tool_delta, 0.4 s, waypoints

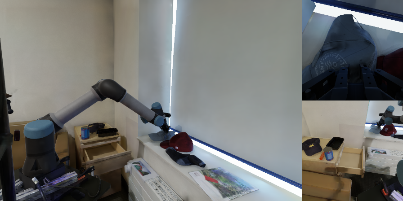R 144 429 1281, 34 87 36, 72 0 -69, 16. Camera 554, 0 12 99, 100 -2 0

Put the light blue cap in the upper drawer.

R527500456500501500484
